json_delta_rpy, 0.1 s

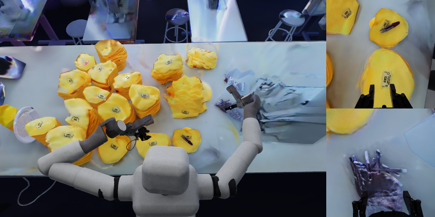R 599 -491 37, 38 12 -92, 48 -87 9, 70. L 320 96 215, 18 -55 -82, -95 -31 0, 29. Camera -110 5 1309, 48 0 -88, -1 -100 -1

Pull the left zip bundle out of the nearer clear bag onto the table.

{"right": {"position": {"x": -1.2, "y": -0.4, "z": -0.8}, "rotation": {"roll": -0.1, "pitch": 0.1, "yaw": 0.2}, "grip": 1.00}, "left": {"grip": 0.43}}
